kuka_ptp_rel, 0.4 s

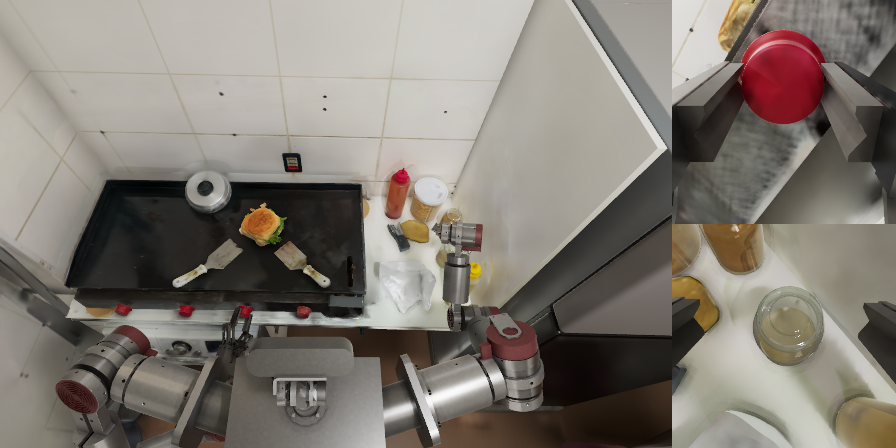R joints 138 -78 -76 -83 -20 103 29, 553 -496 200, 43 -37 -83, -65 -76 0, 82. L joints 121 104 -54 -73 -37 -59 104, 291 261 141, 99 -16 -4, -12 -56 -82, 42. Camera -148 -45 1383, 55 -1 -84, -1 -100 1

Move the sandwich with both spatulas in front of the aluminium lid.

R: PTP_REL {A1 0.14, A2 -5.75, A3 -6.03, A4 -3.56, A5 0.24, A6 -0.16, A7 -1.23}
R: GRIP(82.6)
L: PTP_REL {A1 3.06, A2 -3.16, A3 4.17, A4 -1.54, A5 -1.43, A6 -3.32, A7 0.71}
L: GRIP(61.7)
